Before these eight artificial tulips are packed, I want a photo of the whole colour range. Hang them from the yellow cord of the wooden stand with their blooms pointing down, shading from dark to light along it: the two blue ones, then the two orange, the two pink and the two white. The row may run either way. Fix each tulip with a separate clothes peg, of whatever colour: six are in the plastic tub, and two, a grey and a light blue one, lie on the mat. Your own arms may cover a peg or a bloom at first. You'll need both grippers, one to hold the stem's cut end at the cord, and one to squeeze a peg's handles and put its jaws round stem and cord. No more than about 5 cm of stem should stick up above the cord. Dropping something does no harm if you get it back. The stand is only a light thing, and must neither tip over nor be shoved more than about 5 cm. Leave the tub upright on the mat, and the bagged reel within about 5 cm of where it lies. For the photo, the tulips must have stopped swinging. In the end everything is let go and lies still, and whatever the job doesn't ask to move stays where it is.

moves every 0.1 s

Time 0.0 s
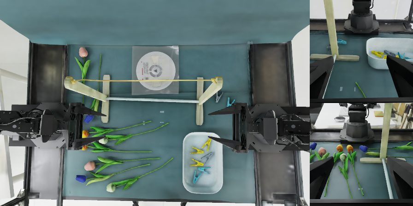C584 R538670247400503504503498600063 L455674247600507498499496400063

R497503497495499497500 L504502498499501503500
R494506495490498494500 L509504495498502506500
R488512490482498488500 L517506491496503511500
R484512486477498485500 L523506487495504515500
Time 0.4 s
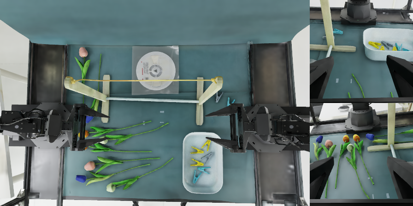C584 R536675246401514502504513599063 L458678246598518496497493400063

R484512482473499482475 L525507483495504518460
R486513480471501479475 L524509482495504519460
R489514480472503478485 L523510481495503520470
R490513479473504477500 L522510479495503521489
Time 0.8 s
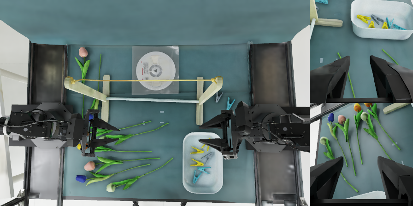C584 R532682240408539495515545588040 L465684239590543490495486401022

R492512477474507477500 L521510479497503521500
R494511476476508476500 L520510478498503521500
R496511474479509476500 L519511477498502521500
R498512474480511476500 L518510476498501521500
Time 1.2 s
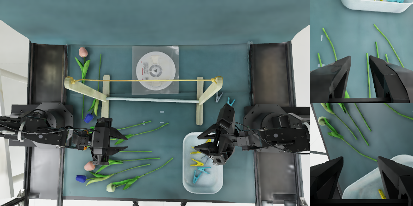C584 R531690232424564490543562566040 L471691231573566486497483402021

R499511472482514476500 L517512475499500522500
R501512471484516475500 L517512475499500521500
R503512469487518476500 L515513474501499521500
R504512469489519476500 L514514474501499521500
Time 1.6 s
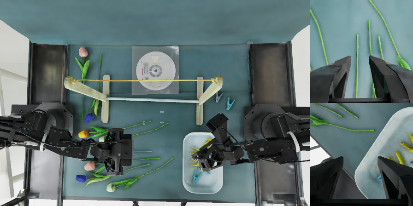C584 R532697222445583490575554539040 L475699223551585487503483401021

R505513467491521477500 L513514474502498521500
R506514467492523477500 L512516474502497521500
R508516467494524479500 L510518475503497519500
R508517467495525480500 L508518474503497518500
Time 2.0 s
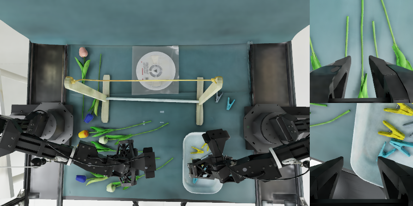C584 R534705211469595494595531507040 L478709214525596492509490401021

R510518468495526481500 L507520476504496517500
R510519469496527481500 L506520477503496516500
R509519473497524484500 L505520481503496513500
R508519477497522486500 L504519484502496511500
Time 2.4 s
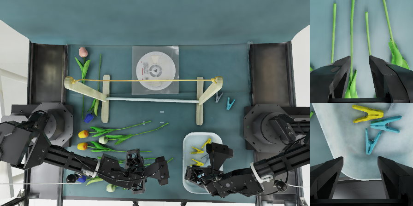C584 R538714202491600497596508473040 L479720207504600499515498401021

R506519482498517490500 L504518488502497507500
R505520486498513493500 L503518490501498504500
R503514491498507496500 L504511494
R501508494 L504504496
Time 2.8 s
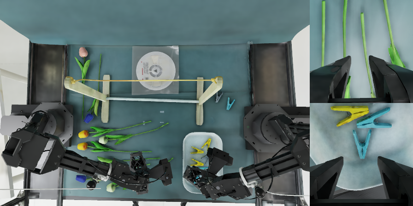C584 R539722198499600496591499459040 L479729204496600501516502401021

R502502498 L505495498499498498500
R502499499 L503492498
R503497500 L503489499499499497500
R503496500 L504488499499499497500
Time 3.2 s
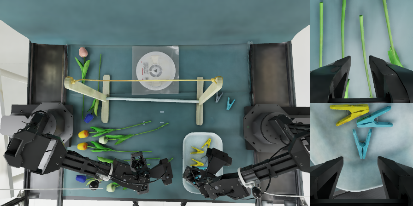C584 R539723197499600496591499459040 L479731204496600501517502401021

R503496500 L503489498
R503496500 L504488499499499497500
R502496500 L503489499
R502495499 L503489499
R501496500 L503492499
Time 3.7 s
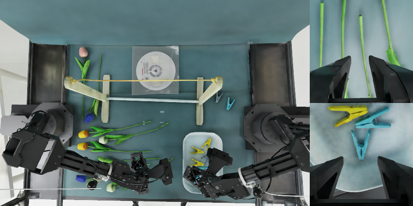C584 R539723197499600496591499459040 L479729204497600500518501402021

R501497500 L502494499
L501497500
hold
hold
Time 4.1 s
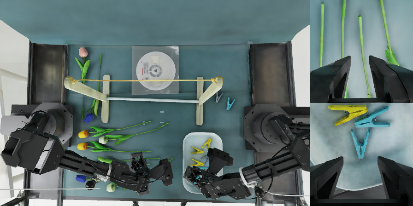C584 R539722197499600495591499459040 L480728204498600500518501402021

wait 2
R500509499495499503507 L499508499
R499518499489499505507 L497518499500498500500
R499528500486499506505 L495528499
R497532502486501506500 L493537500501498502500
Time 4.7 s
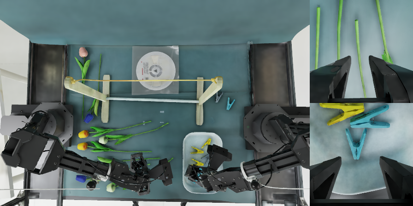C584 R540729196494598483593499462045 L481731203501600499520499402021

R497530503491502504500 L493539502501498503500
R497528502495502502500 L493537503501499504500
R499525503 L493531504501499504500
R499522504 L493528503501500503500
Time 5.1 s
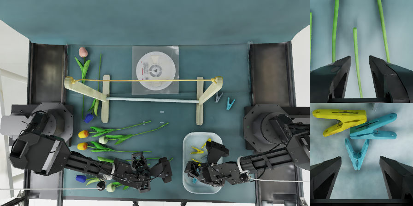C584 R540736196490597476592500462045 L480739203501600499521499402021

R499517504 L493523503501500503500
R499514504 L493521503502500503500
R500512504 L493518504502500503500
R500511504 L493517504502500503500
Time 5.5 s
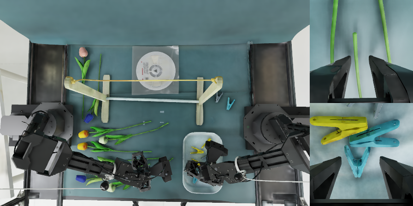C584 R540739196490597476592500461045 L480742203501600499521499402021

R499508504 L493515504501500504500
R500507504 L492514503501500504500
R500506504 L492513504501500504500
R500505504 L493512504501500503500
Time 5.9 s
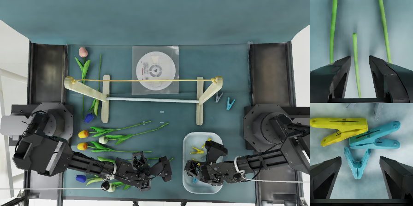C584 R540740196490597476592500461045 L480742203501600499521499402021

R500505504 L493512504501500503500
R499504503 L495509503
R500503502 L497506502
R499501501 L498503502
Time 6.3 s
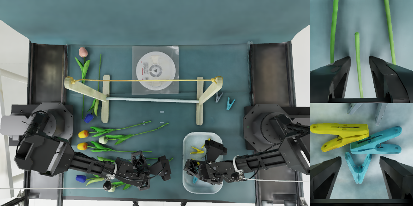C584 R540741197491597477592499461045 L479744203499600500521500402021

R499500500 L499503502
L499503502
L499503501
L499503501
L498503501
L498503501
L498503501
L499503502
L499503502
L498503501
R500502500 L498502501
R500504500 L498500501
R500503500500500500473 L498500501501500501479
R500502500500500500473 L499500502501500501479
R501501500500500500483 L499501501500500501490
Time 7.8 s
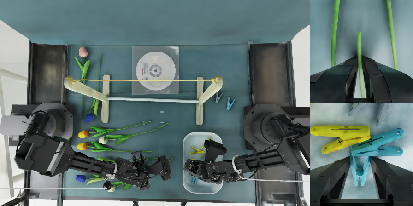C584 R540742197491597477592499461022 L479744203498600500521500402002

hold
hold
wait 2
R501493500 L500492500
R501485500 L499485500
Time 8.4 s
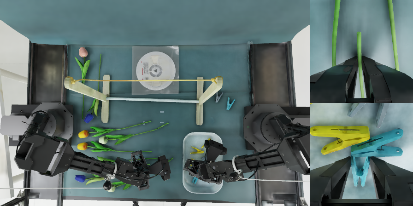C584 R540742197491597477592499461021 L478744204497600500521501402002

R500466500 L501468500
R498449499 L505451498
R495436497 L507442497499500496499
R494431497499500503500 L507443497499500496499
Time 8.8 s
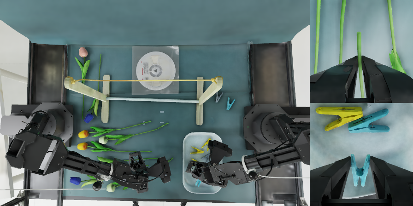C584 R541727197493597477592498461021 L477733204495600501521502402002

R494451497499500503500 L506460498499500496499
R494473498 L505475498499500496499
R494488498 L505486498499500497499
R495491498 L505488498499500497499
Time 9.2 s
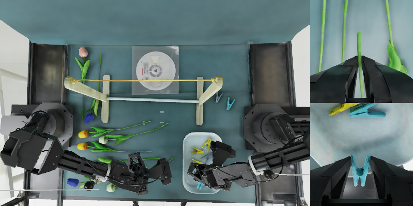C584 R541720197492597477592498461021 L477727204495600501521502402002

R494492498 L505488498499500496499
R495494498 L505489498499500496499
R497496499 L504491498499500497499
R499498499 L503494499
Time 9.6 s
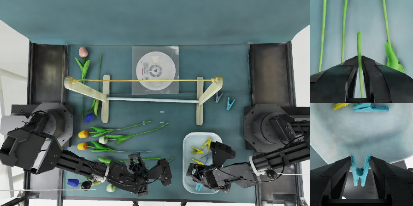C584 R540718197491597477592499461021 L478725204497600501521501402002

L501497499
hold
hold
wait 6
R496491501500496502500 L500494504502499500499
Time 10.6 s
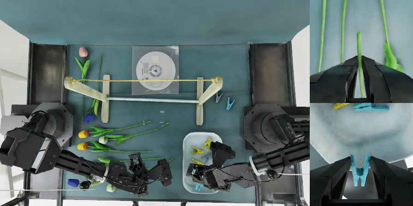C584 R540717196490597477592500461021 L479724204498600500521501402002

R491481501500493504500 L500487508503499499499
R479471503501485511500 L501479518508496497499
R469467505502479517500 L501476528512494495499
R463465507504476520500 L501475536515492494499
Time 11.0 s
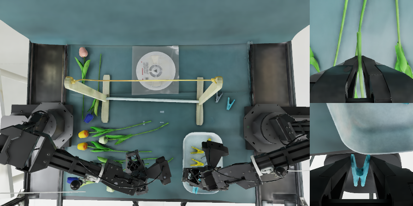C584 R532708197482595475597513480021 L479718210502599510525509404002

R460465509505475522500 L500475539516492493499
R457463511506475523500 L498476545517490493499
R456461514506476524500 L496476549518489493499
R455457517508478525500 L494474552520489492499
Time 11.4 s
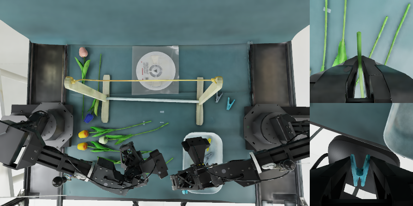C584 R518696201465590474591539513021 L479707223511595530537524410002

R454454520509479526500 L493472555521488492499
R455450523511479526500 L491470555521488491499
R457448526513480526500 L490468554521488491499
R459445529515482526500 L488468552521489491499
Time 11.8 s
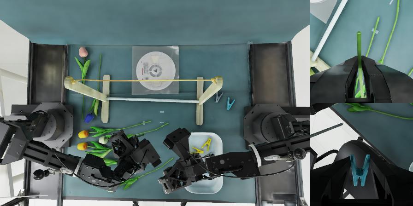C584 R503680210447581475568559543021 L477695240518583552552537423002

R462445531516483526500 L487467549521489490499
R466444533518484525489 L486467544521489489499
R469443536520485525489 L486466539520489488499
R473442539522487524493 L485465534519490486499
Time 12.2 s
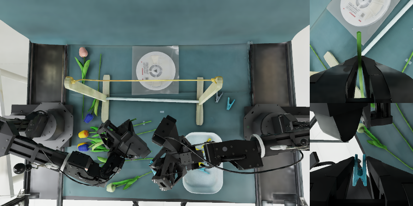C584 R492662221430568479539561570013 L473682253523566571567542439002

R476441542523488523500 L486464530517490485499
R481442545524490522500 L487464524516491482499
R484443548525492522500 L487464519515492481499
R485444550526494521500 L489465514514492480499
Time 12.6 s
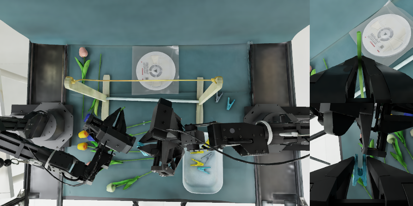C584 R486644237417555488514542590013 L469667261528548583583531454002

R486445551528495521500 L491466512514492480499
R484449552529497519500 L493468510516492481499
R481454552530498518500 L496469509518492482499
R475461551530500516500 L498471509520493484499
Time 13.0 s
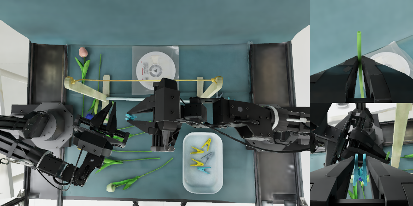C584 R481627255408539500503507600013 L466654265530526592593514466002

R472464552530501515500 L499471509521493486499
R467475545525502512500 L499478514519494489499
R464484539520502510500 L499484519517495492499
R469493524512501507500 L498494525512496497499
